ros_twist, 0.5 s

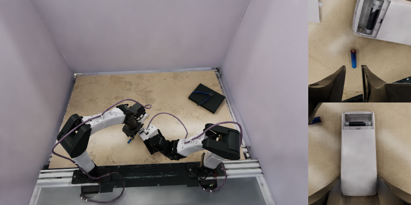R 165 -20 19, 62 51 -60, 63 -77 0, 54. L 200 99 48, 7 -5 -100, -62 -79 0, 29. Camera -182 -33 945, 56 -1 -83, -5 -100 -2

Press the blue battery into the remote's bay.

right_twist: {linear: {x: 0.000, y: 0.000, z: 0.000}, angular: {x: 0.00, y: 0.00, z: 0.00}}
right_gripper: {position: 0.014}
left_twist: {linear: {x: 0.000, y: 0.001, z: -0.036}, angular: {x: 0.00, y: 0.00, z: 0.00}}
left_gripper: {position: 0.029}
